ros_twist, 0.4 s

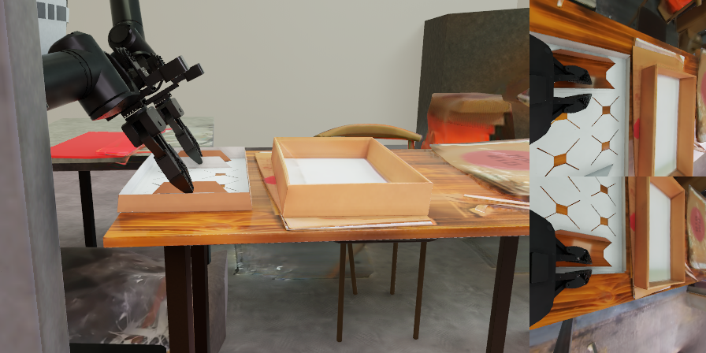R 295 54 42, 53 6 -85, 10 -100 -1, 12. L 258 379 27, 51 5 -86, 10 -99 0, 21. Camera 480 -831 292, -4 97 -25, 100 5 0

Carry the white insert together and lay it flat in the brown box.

right_twist: {linear: {x: 0.000, y: 0.000, z: -0.012}, angular: {x: 0.00, y: -0.02, z: 0.00}}
right_gripper: {position: 0.007}
left_twist: {linear: {x: 0.000, y: 0.000, z: -0.011}, angular: {x: 0.00, y: 0.00, z: 0.00}}
left_gripper: {position: 0.005}
